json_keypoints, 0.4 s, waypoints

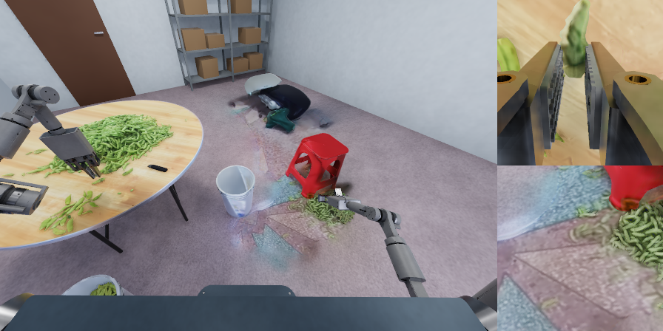R 595 -426 624, 72 2 -69, 1 -100 -2, 81. L 535 633 850, -4 -2 -100, 41 -91 0, 11. Base. Camera 60 1 1371, 72 -1 -70, 0 -100 1
{"right": {"points": [508.6, -428.3, 707.2, 594.6, -375.5, 625.1, 595.8, -476.1, 623.3]}, "left": {"points": [540.2, 635.0, 970.3, 541.8, 618.8, 850.4, 528.9, 647.2, 850.4]}, "base": [0.0, 0.0, 0.000]}

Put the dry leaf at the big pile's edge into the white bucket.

{"right": {"points": [508.7, -428.1, 707.3, 594.8, -375.2, 625.3, 596.0, -475.8, 623.4]}, "left": {"points": [409.3, 671.6, 968.6, 408.8, 652.0, 849.1, 390.7, 679.5, 849.2]}}
